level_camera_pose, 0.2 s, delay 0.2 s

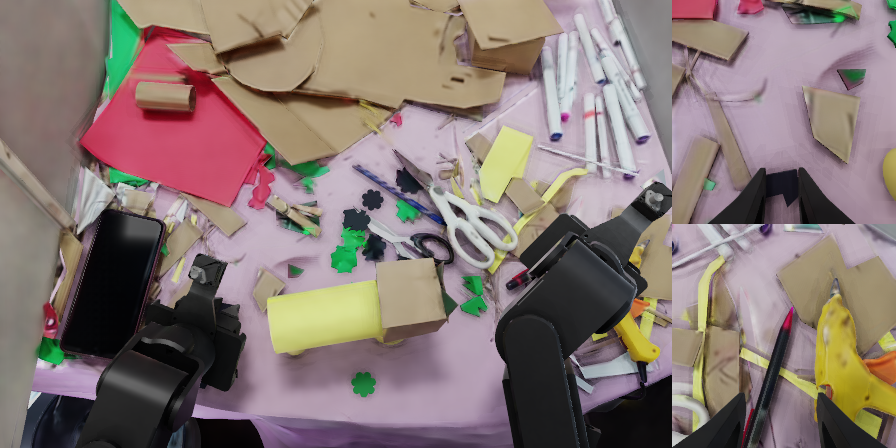R 295 582 205, 44 79 43, 69 1 -72, 41. L -106 637 155, 25 75 62, 93 -1 -36, 19. Camera 657, 3 92 38, 100 -3 0
R574645301544579543569501428041 L473659289525575562593499464019

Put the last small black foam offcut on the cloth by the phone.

R575647303544578543569501428037 L473659289525574562593499464032
